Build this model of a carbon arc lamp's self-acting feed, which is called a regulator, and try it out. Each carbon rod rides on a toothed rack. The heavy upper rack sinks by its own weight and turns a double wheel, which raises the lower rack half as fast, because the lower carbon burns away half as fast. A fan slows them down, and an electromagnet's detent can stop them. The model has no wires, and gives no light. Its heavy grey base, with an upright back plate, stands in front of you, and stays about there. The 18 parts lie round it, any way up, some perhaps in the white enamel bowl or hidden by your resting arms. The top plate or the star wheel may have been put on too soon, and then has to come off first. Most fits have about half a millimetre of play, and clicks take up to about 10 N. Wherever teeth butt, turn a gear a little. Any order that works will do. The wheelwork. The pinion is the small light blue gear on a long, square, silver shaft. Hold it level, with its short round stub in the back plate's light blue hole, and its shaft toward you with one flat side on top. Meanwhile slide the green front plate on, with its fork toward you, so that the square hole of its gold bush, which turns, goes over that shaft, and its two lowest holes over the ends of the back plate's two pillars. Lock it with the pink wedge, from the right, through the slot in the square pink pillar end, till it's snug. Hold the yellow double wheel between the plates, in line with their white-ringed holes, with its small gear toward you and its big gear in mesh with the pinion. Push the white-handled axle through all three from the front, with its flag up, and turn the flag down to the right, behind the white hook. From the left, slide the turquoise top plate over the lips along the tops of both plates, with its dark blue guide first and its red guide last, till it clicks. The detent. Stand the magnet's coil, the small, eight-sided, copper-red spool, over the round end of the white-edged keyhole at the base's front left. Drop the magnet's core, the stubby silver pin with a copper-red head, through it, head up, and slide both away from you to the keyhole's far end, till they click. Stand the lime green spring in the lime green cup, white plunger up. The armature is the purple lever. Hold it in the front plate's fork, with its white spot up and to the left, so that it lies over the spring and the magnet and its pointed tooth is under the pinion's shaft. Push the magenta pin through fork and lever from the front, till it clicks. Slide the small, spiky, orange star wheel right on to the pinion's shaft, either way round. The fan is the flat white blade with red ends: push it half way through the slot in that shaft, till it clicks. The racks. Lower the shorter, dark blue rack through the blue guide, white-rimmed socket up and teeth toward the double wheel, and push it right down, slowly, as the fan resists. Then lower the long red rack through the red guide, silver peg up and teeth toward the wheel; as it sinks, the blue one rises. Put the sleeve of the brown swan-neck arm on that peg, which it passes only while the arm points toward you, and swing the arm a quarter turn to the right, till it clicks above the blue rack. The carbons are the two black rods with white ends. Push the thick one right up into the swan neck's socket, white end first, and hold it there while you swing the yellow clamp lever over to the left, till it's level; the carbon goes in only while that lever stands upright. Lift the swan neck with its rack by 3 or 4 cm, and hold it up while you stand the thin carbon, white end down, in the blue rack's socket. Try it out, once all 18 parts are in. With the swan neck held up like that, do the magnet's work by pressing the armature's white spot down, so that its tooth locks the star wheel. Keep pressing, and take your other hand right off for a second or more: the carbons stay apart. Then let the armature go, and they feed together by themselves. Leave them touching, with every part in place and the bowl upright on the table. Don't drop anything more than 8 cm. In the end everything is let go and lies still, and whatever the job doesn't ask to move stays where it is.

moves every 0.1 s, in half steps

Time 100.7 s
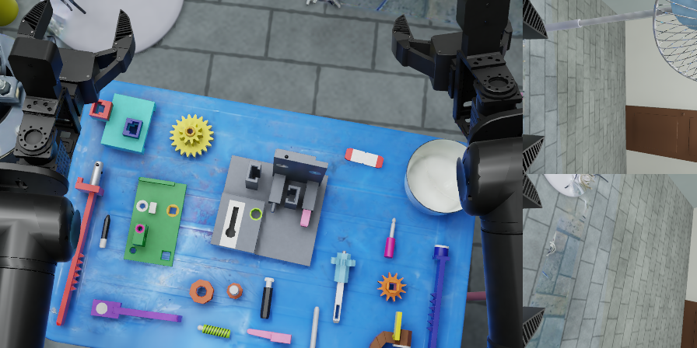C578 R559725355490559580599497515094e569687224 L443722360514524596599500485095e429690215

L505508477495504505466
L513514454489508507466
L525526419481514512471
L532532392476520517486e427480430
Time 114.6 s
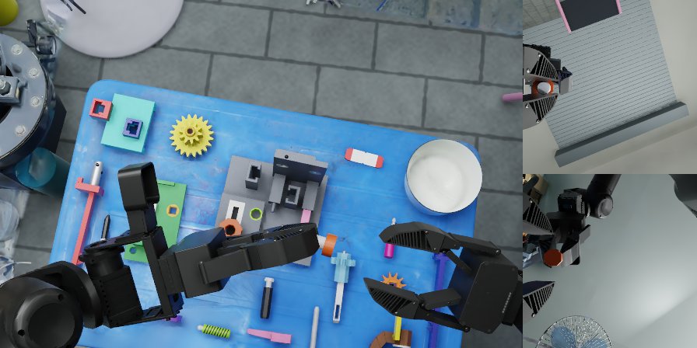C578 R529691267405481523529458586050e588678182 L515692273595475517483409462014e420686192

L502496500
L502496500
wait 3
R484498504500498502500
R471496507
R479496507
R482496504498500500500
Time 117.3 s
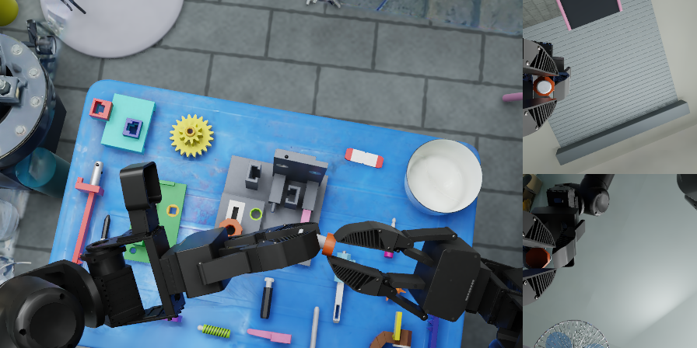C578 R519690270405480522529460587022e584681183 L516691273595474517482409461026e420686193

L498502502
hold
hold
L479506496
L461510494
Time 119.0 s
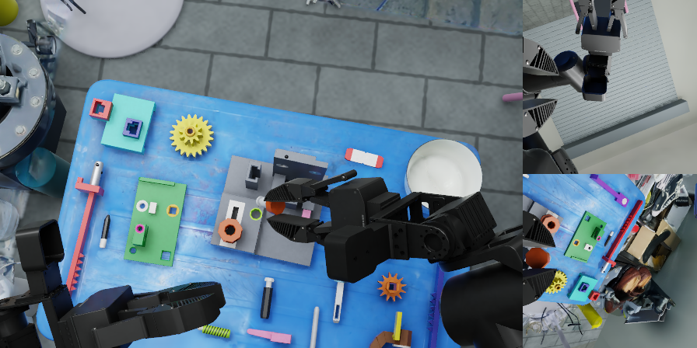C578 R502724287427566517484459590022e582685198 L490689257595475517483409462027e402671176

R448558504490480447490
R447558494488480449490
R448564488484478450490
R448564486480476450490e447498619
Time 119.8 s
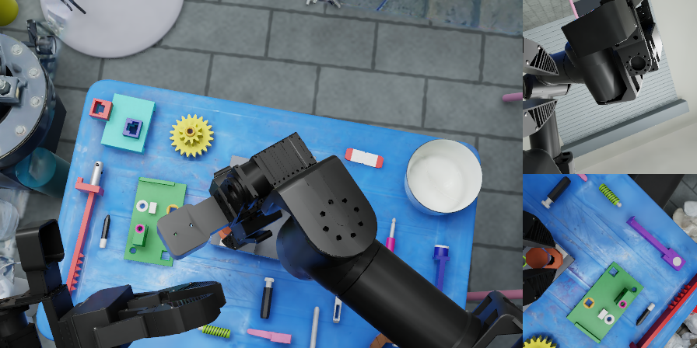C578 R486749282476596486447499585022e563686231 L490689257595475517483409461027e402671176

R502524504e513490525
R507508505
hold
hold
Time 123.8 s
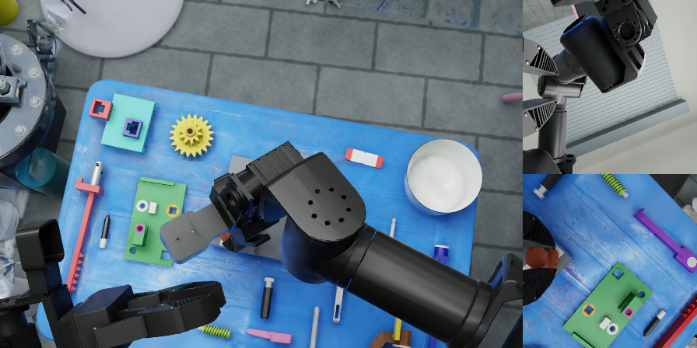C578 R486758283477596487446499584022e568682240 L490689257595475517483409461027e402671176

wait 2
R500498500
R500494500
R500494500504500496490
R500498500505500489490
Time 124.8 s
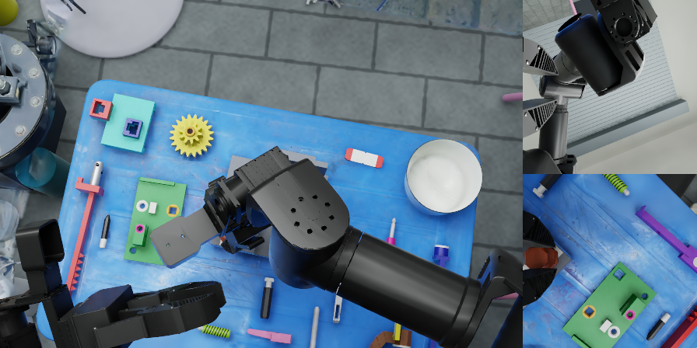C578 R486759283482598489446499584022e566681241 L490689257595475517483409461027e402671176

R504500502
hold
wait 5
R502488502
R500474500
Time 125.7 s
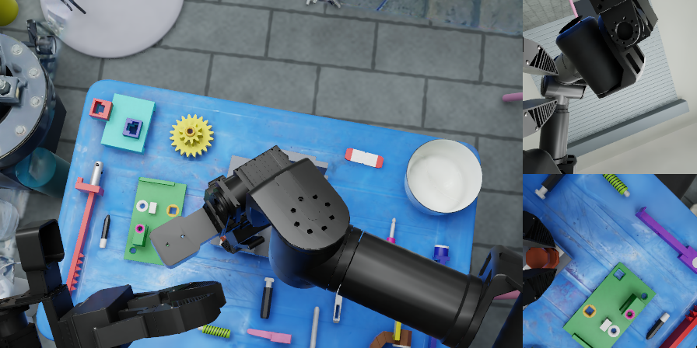C578 R487758283482598489446500584022e567681242 L490689257595475517483409461027e402671176

R500468500
R492462499500498504490
R492472501497498510490
R494484503494500515490
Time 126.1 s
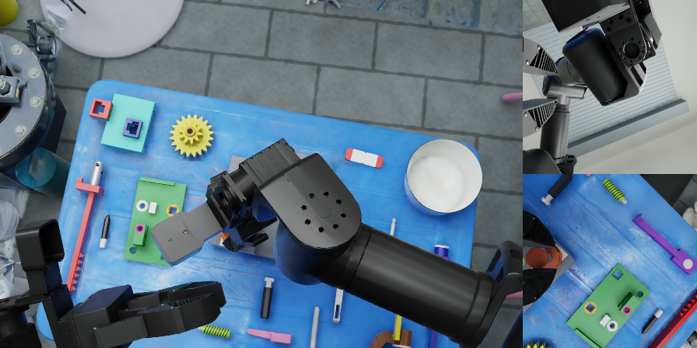C578 R487753282480597488446500584022e569680242 L490689257595475517483409461027e402671176

R498492504492502515490
R496492498490500517490e521492506
R498492500490500515490e521492508
R503492506491500513490
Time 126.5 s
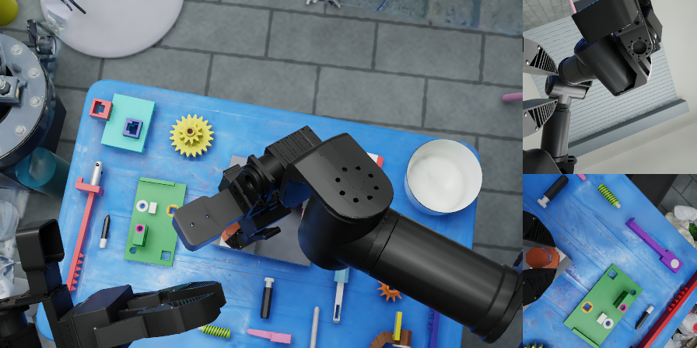C578 R488751283470593480446501584022e573679243 L490689257595475517483409461027e402671176

R496490502492500515490
R498494502493500513490
R496498498495500509490
R494498499
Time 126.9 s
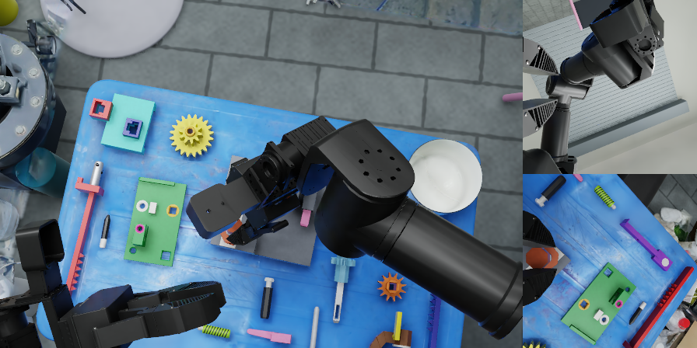C578 R488750284464590476447501584022e575678243 L490689257595475517483409461027e402671176

R494498497
R492498497
R492498497
R492498497
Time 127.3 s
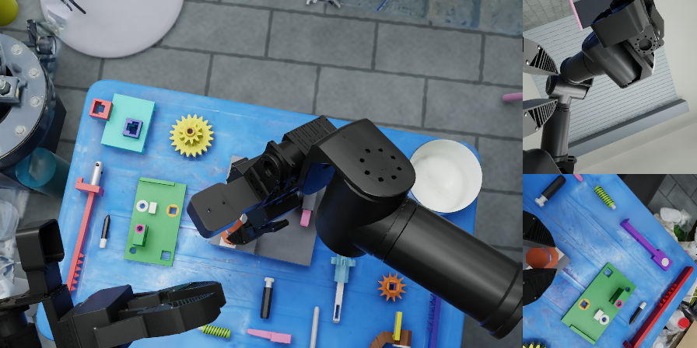C578 R488750284463590476447500585022e575678243 L490689257595475517483409461027e402671176

R494498497
R496498496
R496498498
hold
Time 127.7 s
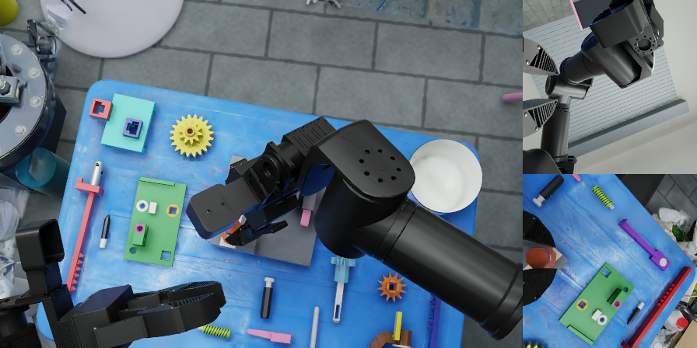C578 R488750283463590476446500584022e575678243 L490689257595475517483409461027e402671176

hold
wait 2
R498502500505500493490
R498502500509500487490
R493502495508498485490
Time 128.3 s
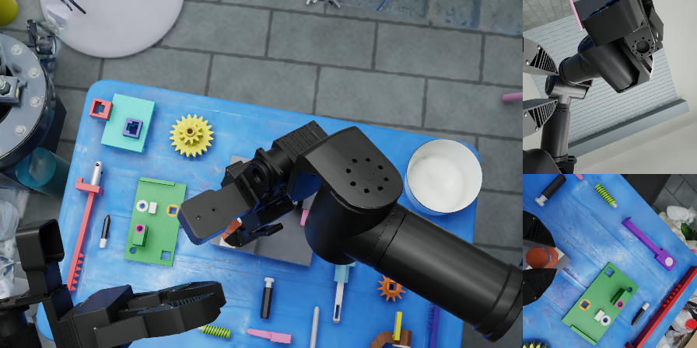C578 R487751283468593480447500585022e573679243 L490689257595475517483409461027e402671176

R494502499510500485490
R494502499510500485490
R494502499510500485490
R496506500507500491490
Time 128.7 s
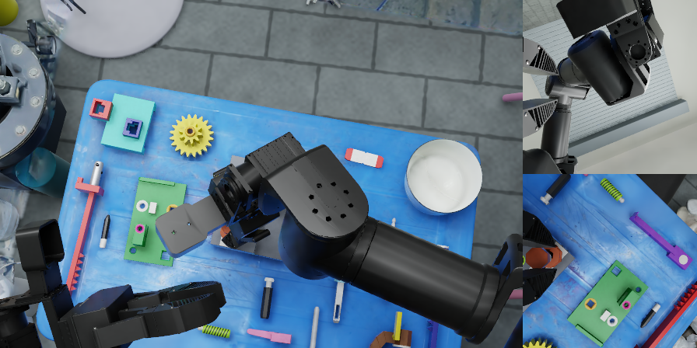C578 R487751283478596486447500585022e570679244 L490689257595475517483409461027e402671176

R498512498
R502516500e501494510
R502518498e501494510
R500500500500500500490
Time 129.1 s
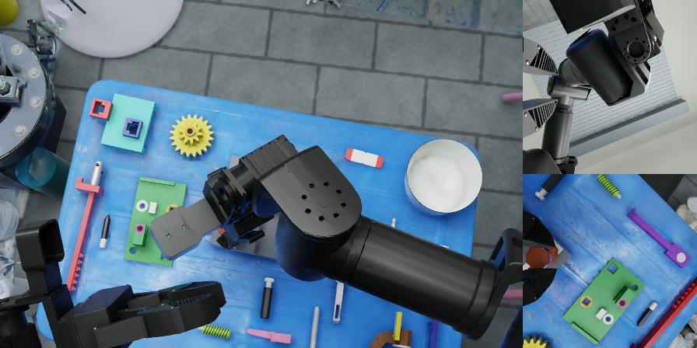C578 R485752283477596487447499585022e569678245 L490689257595475517483409461027e402671176

R500500500
hold
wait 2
R502498500
R502494500
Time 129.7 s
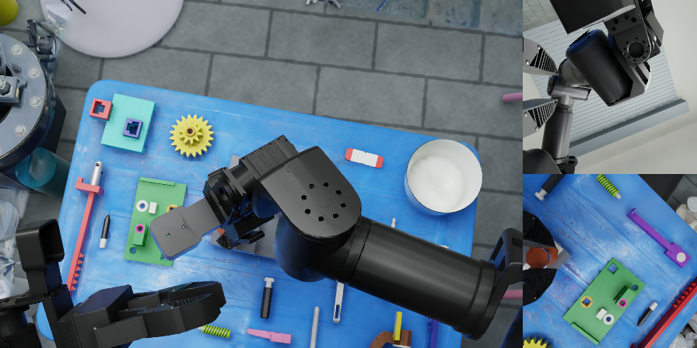C578 R485752283477596487447499585022e570678245 L490689257595475517483409461027e402671176

R508494499500498498490
R514496498500498496490
R514500500
R506506501
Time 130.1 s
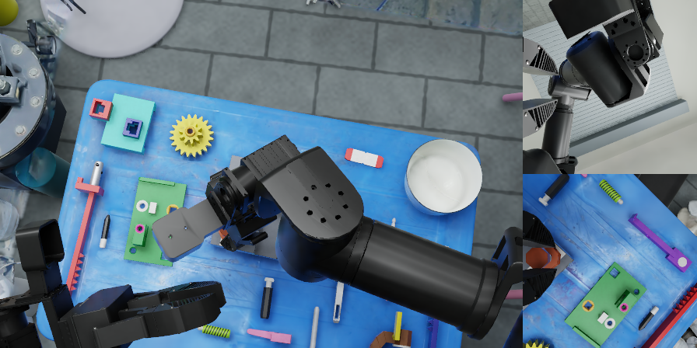C578 R486752283479597486447500585022e570678245 L490689257595475517483409461027e402671176

R504512502
R504516500
R502516498e499496508
R500516498e497494510
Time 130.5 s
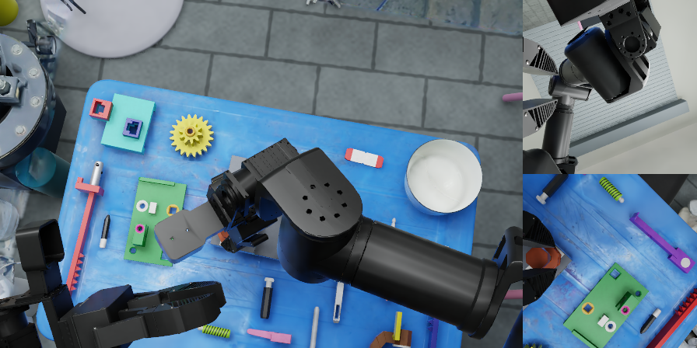C578 R486754282478597486447500584022e570678246 L490689257595475517483409461027e402671176

R502514504
R504514504
R500514500
R500516500
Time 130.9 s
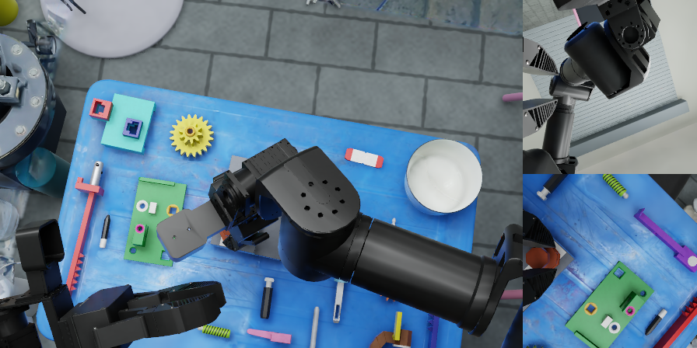C578 R487757283479597487447500585023e570678246 L490689257595475517483409461027e402671176

R500516498
R502516496
R502512498
R502506500
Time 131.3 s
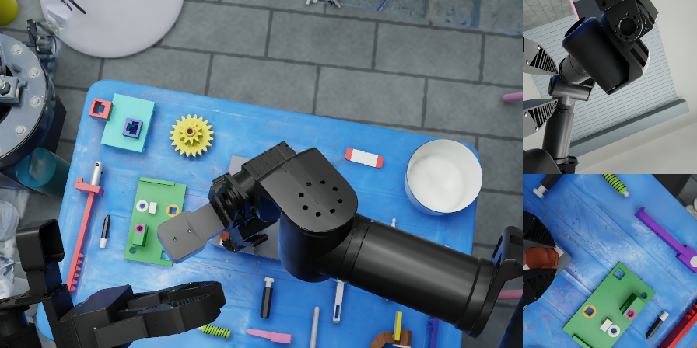C578 R486759283479597487447500585023e569678246 L490689257595475517483409461027e402671176

hold
hold
hold
R502502500500500498514
R502502500500500498508
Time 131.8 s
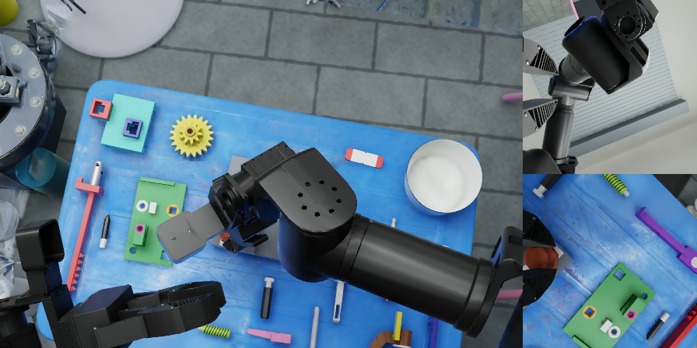C578 R487760283479597486446500584026e569678246 L490689257595475517483409461027e402671176

R502500500500500500505
hold
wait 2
R500506502
R500512502498498502500
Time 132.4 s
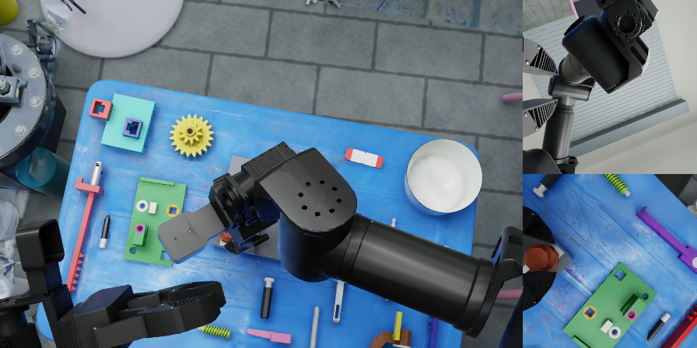C578 R487760283479597486446500584029e569678246 L490689257595475517483409461027e402671176

R500510502
R498502502500500500471
R496498500500500500471
R498500500500500500479
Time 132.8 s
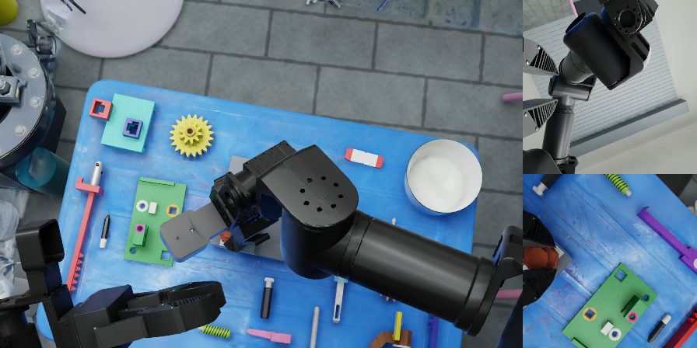C578 R487761283478597486446500584023e568678246 L490689257595475517483409461027e402671176

R498500500500500500479
R498500500500500500479
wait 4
R503500508
R504500516
R507500521
R507502523
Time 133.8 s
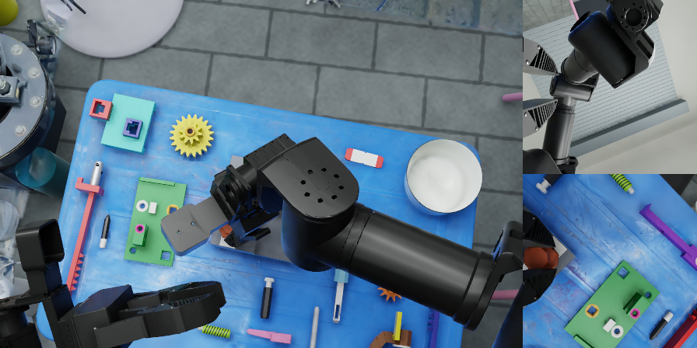C578 R487761285479596485445501584023e568677247 L490689257595475517483409461027e402671176

R507502525
R507502525
R507502527
R507502523
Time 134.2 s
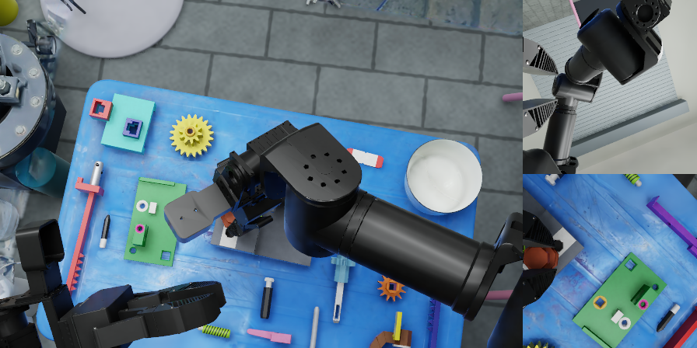C578 R488761289479596485445501584023e567676249 L490689257595475517483409461027e402671176

R507502521
R506502517e500488516
R507502521e500488518
R500500500500500500490
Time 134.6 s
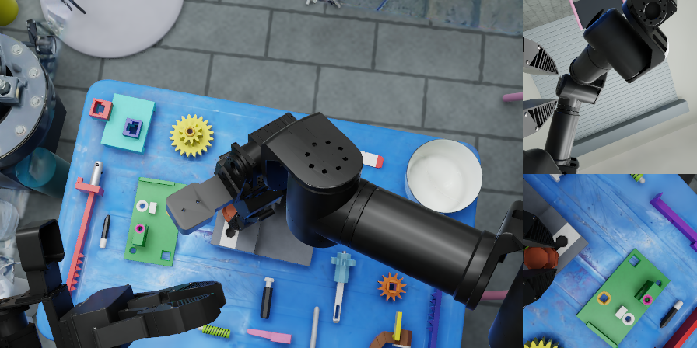C578 R488761291478596484445501584023e567675251 L490689257595475517483409461027e402671176

R500500500
R498500496
R498500496
R498500496
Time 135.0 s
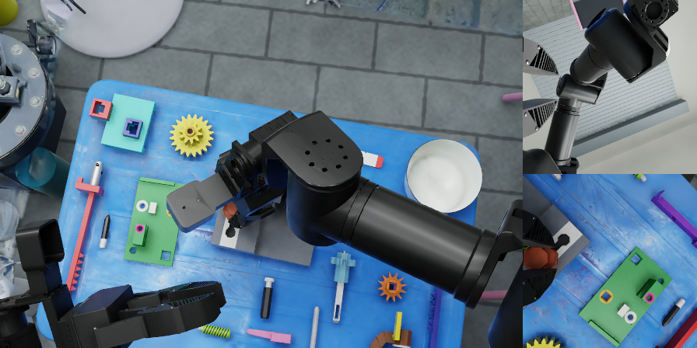C578 R488761291479596484446502584023e567674252 L490689257595475517483409461027e402671176

R498500496
R500500500
R500500504
R501500508
R501500510
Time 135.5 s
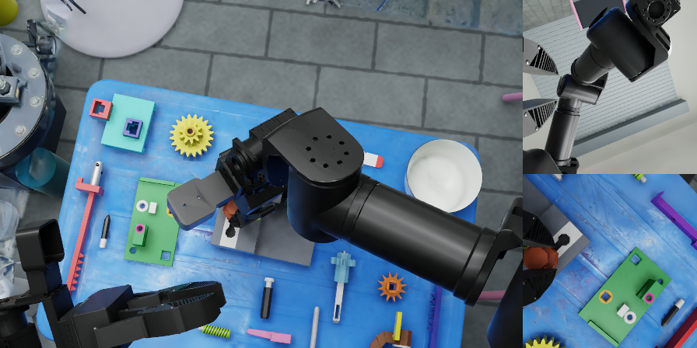C578 R488761292478596483445502584023e567674252 L490689257595475517483409461027e402671176

R501500510
R503500508
R501500506
R500500504
R500500504
R501500506
R501500506
R500500504
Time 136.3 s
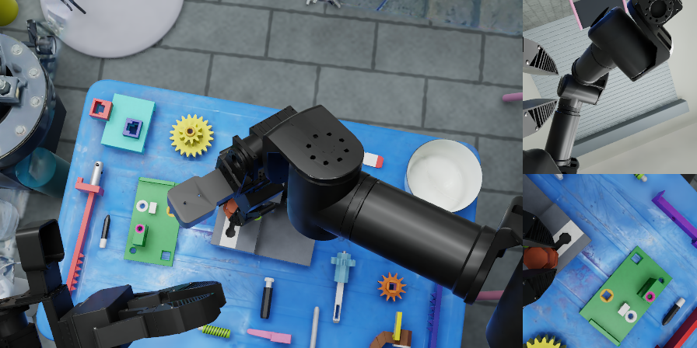C578 R489761292478596483445503584023e566674252 L490689257595475517483409461027e402671176

R500500500 L494516499507500507514
R498500496500498500490 L490532497514498513514
R498500496500498500514 L481558494525498523510
R498500498500500500514 L475578491534498532500
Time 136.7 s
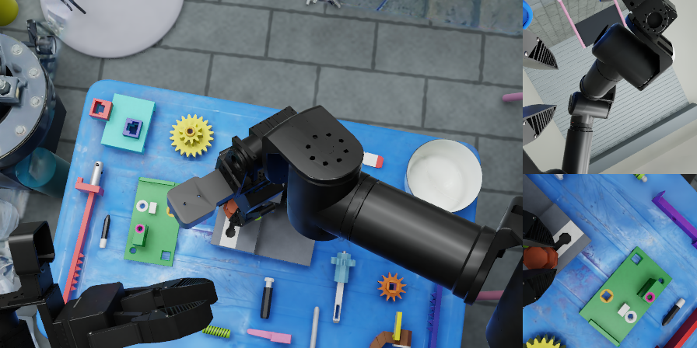C578 R488761292478596483445502583027e567674252 L487698257598486515496415447039e401670176

R502488500500500500511 L471584491536502534500
R506476503500500500505 L473584489536506532500
R511462511 L473586491538508532500
R514450516 L473586491538510532500
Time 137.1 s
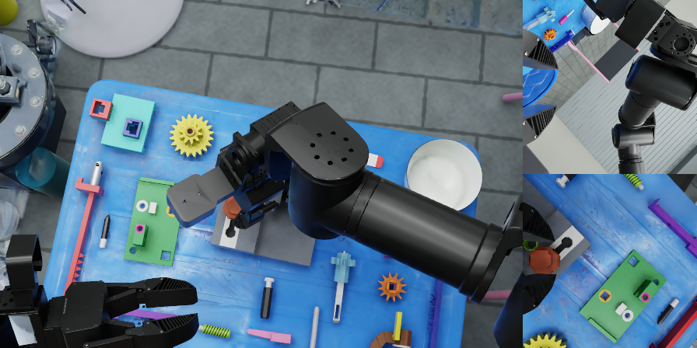C578 R489756292479596482444503583035e569673253 L481716255599507510512435425040e399669177

R512458515 L471586491536514530500
R509468511 L471584493535518528500
R507484505e513488511 L471586493537520528500
R503494506e507490511 L471586493537522526500
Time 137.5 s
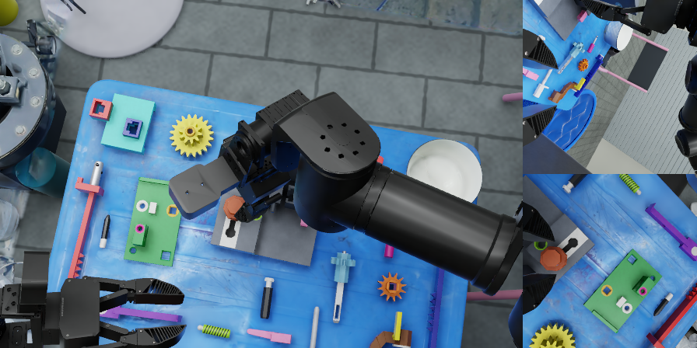C578 R490750293478596482445503583035e571671254 L476733253597526501511462408040e399672182

R504500504 L471586493535526524500
R504502502 L469586496533528524500
R504500504 L469586496533532522500
R504500504 L469586494532534518500
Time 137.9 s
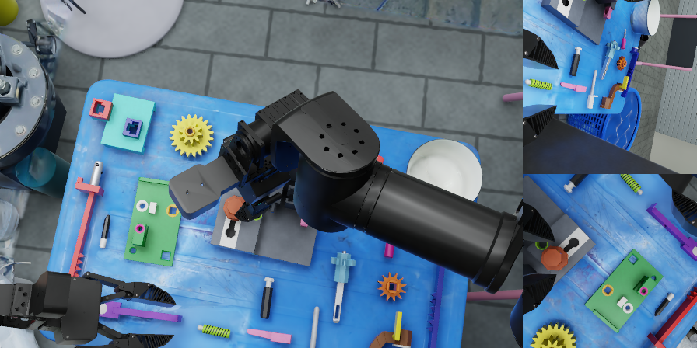C578 R490750293478596483445503583035e571671255 L470751252590543489494488401040e401676191

R504500502 L489582495526530513500
L509580491519526512500
L525554493511514507500
L530530495
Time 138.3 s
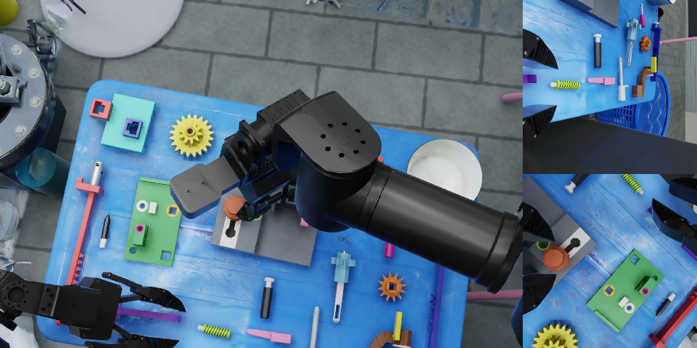C578 R491750293478596483445503583035e572671255 L472764250584550482480499402040e406681201

L520512496
L506504497
hold
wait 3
L512510499
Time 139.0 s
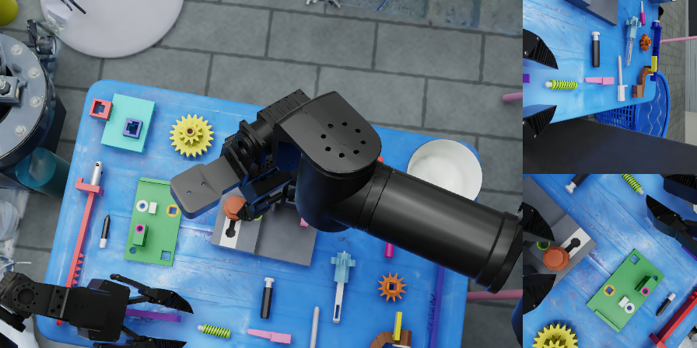C578 R491750293478596483445502583035e572671255 L474766250584551482480499402040e407682201

L524516497
L522510495
L516508496
L516510498
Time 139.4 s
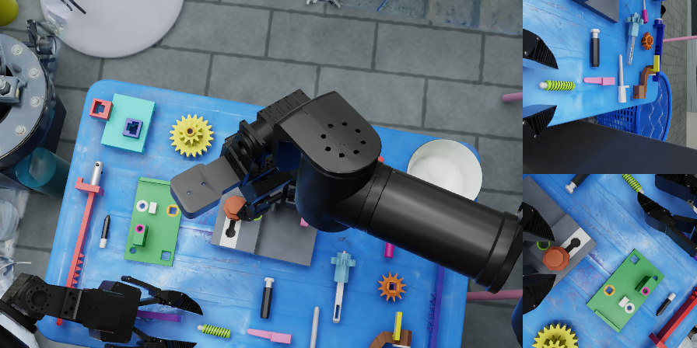C578 R491750293478596483445502583035e572671255 L478768249584551482480499402040e409683202

L518508496
L514506496502500498500
L512506497
L512506497
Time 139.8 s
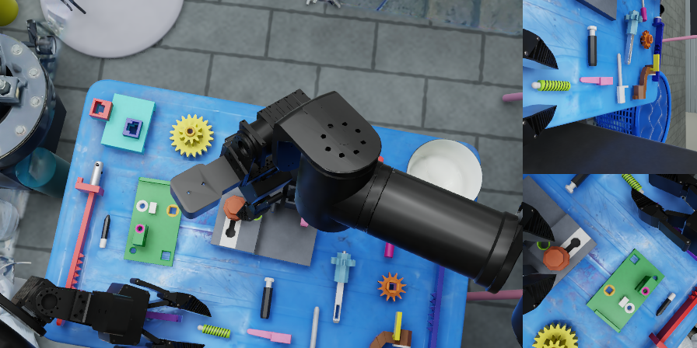C578 R491750293478596483445502583035e572671255 L480770248585550482480500402040e411684203

L514506498
L510504499
L506502499500500500460
L504502498500500500460
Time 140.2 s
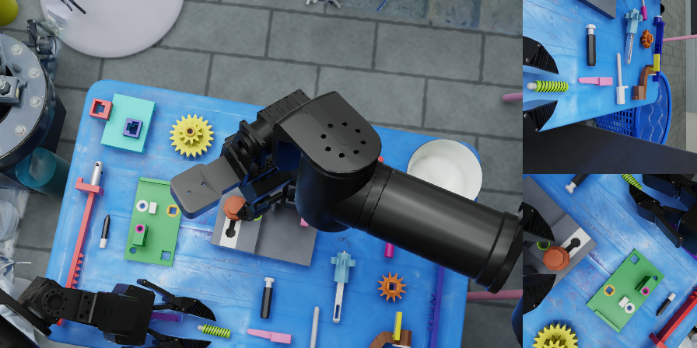C578 R491750293478596483445502583035e572671255 L482770248585550482480500402029e412685203

L504500498500500500471
L502500498498500500489
L502500498498500500489
L502500498500500500489
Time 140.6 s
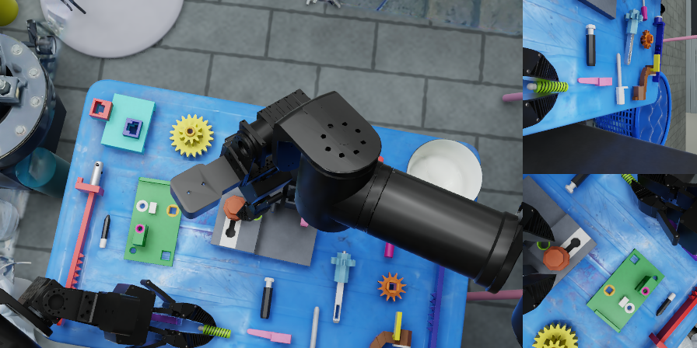C578 R491750293478596483445502583035e573671254 L482770248585550483480500402012e412684202

R517498494502510504500 L502476500
R537498488507522505500 L502452500
R567496474507540511500 L507442509519500512490
R580490464510550517500 L514446515539502526490
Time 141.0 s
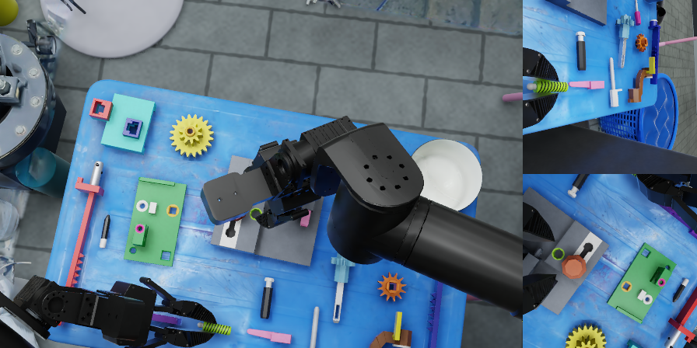C578 R501750292470595495464494593035e585673244 L483763250580558488480507402012e407681195

R595492467506554519500 L524450515546506531490
R591488471505554526500 L526458517548506535490
R598488493505556528500 L529460521547510539490
R601490504503554528500 L528460519543512541490
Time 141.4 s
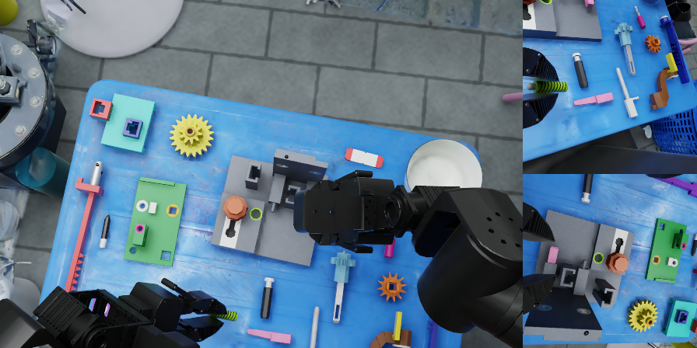C578 R518748288457589512501487599035e602672223 L485758254562578505469530410013e405677184

R603490524499552530500 L534464528539514542490
R605492538498552532500 L536470534535514542490
R604494546498548530500 L536476552531516545490
R595498541498540530500 L535484560528518547490
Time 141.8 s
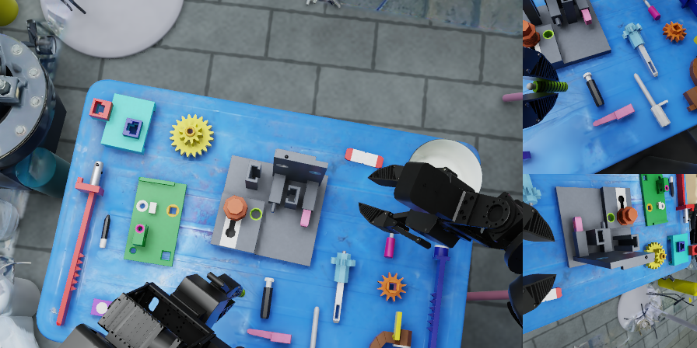C578 R540745296442576531541494591035e609668206 L490753263529593524444537426013e415682186

R570498532499528522500 L537492574526520549490
R549502522498520514500 L533502579522520554490
R519498512499510508500 L532504585516520554490
R508502503 L530506587513520557490
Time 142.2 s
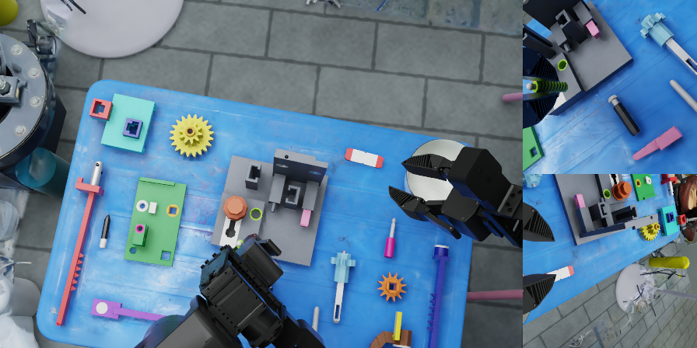C578 R548745300440571537552499586035e610667202 L495753277499594535425523438013e429689201

L525508580510516551490
L522512566505514542490
L510524537501508524490e534496567
L504534518501502510490e509496541
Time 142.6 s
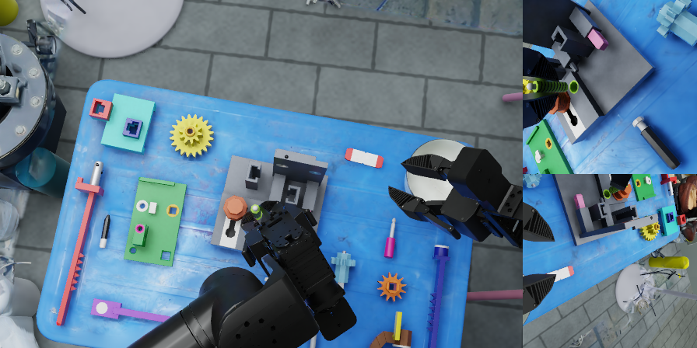C578 R548745300440571537552499585035e609668202 L499757290476588540416502446013e442691218

L496524504501502506490
L498508500
hold
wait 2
L502502500
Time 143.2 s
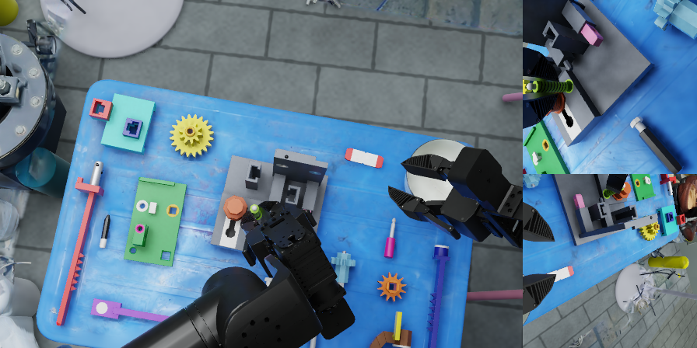C578 R548745300440571537552499585035e609668202 L499759290475588541416500446013e442690220

L504504500502500502490
L504510500
L502514498
L498516498e492498517
